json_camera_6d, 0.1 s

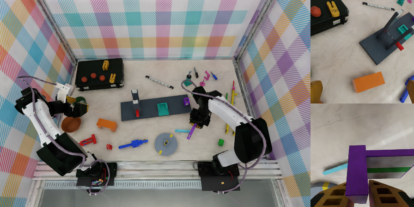R 212 113 950, -11 55 82, 88 44 -18, 14. L -351 -1 836, 54 -16 83, 82 30 -48, 93. Camera 960, -1 -50 -87
{"right": {"position": [0.212, 0.113, 0.950], "rotation": [0.465, -0.703, 0.538, 0.878, 0.445, -0.178], "gripper": 0.014}, "left": {"position": [-0.351, -0.001, 0.836], "rotation": [0.169, -0.941, -0.294, 0.824, 0.298, -0.482], "gripper": 0.093}}

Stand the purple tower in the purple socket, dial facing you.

{"right": {"position": [0.206, 0.062, 0.949], "rotation": [0.382, -0.867, 0.320, 0.921, 0.386, -0.055], "gripper": 0.000}, "left": {"position": [-0.351, -0.001, 0.836], "rotation": [0.168, -0.940, -0.295, 0.823, 0.299, -0.483], "gripper": 0.093}}
